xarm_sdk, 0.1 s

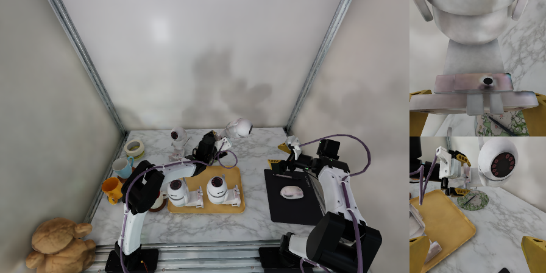R 324 -292 266, 63 70 -33, 75 -66 3, 93. L 483 -67 184, 85 -43 -29, -50 -53 -68, 88. Camera -116 -2 841, 69 1 -72, -1 -100 -2
right.set_servo_cartesian([324.3, -292.2, 265.5, 174.1, -70.4, 54.1])
right.set_gripper_position(848)
left.set_servo_cartesian([483.0, -66.9, 183.9, -113.2, -41.9, -100.7])
left.set_gripper_position(801)

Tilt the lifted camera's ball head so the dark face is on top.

right.set_servo_cartesian([332.9, -300.8, 284.4, 171.1, -72.6, 54.0])
right.set_gripper_position(850)
left.set_servo_cartesian([473.8, -106.4, 220.6, -105.0, -41.4, -113.0])
left.set_gripper_position(429)
